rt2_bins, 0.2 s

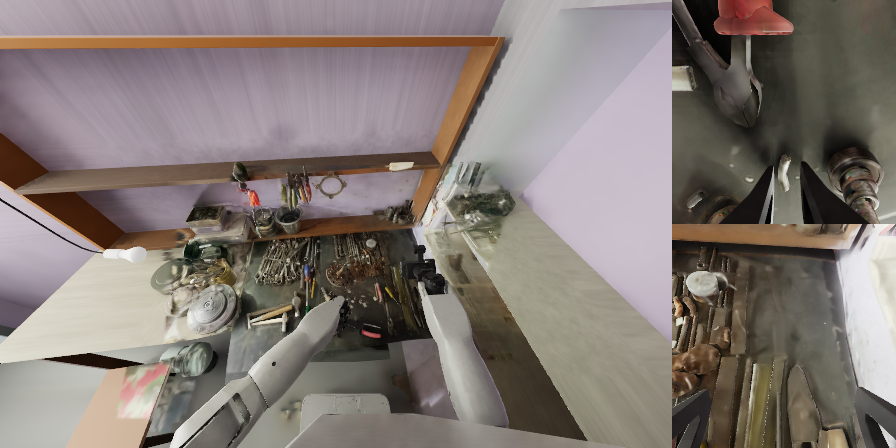R 601 -284 200, 79 -8 -61, 1 -99 14, 89. L 406 46 15, 1 -1 -100, -90 43 -1, 17. Base. Camera 155 61 924, 69 0 -73, 0 -100 0

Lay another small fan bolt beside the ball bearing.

0 128 128 128 128 128 128 2 127 127 139 127 129 123 204 128 128 128
